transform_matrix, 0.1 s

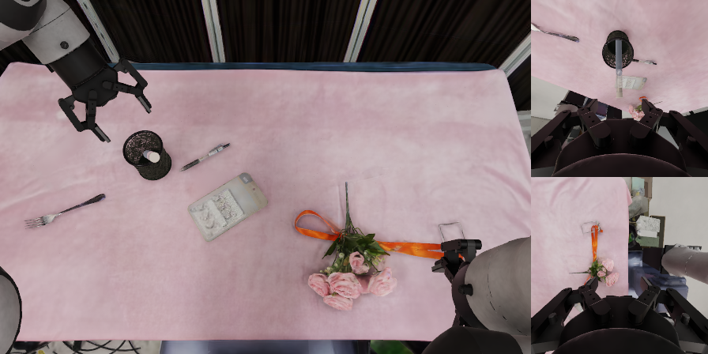R 324 -244 304, -2 -2 -100, -100 -3 2, 85. L 610 284 238, -39 -41 -82, 71 -70 2, 85. Camera 283 -10 846, 36 4 -93, 7 -100 -2
right matrix: 0.030 -0.999 -0.017 0.324 -0.999 -0.030 -0.018 -0.244 0.018 0.017 -1.000 0.304; gripper: 0.085
left matrix: 0.587 0.711 -0.386 0.610 0.578 -0.703 -0.415 0.284 -0.566 0.020 -0.824 0.238; gripper: 0.085

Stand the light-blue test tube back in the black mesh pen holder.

left matrix: 0.570 0.716 -0.402 0.611 0.587 -0.698 -0.411 0.286 -0.575 -0.001 -0.818 0.239
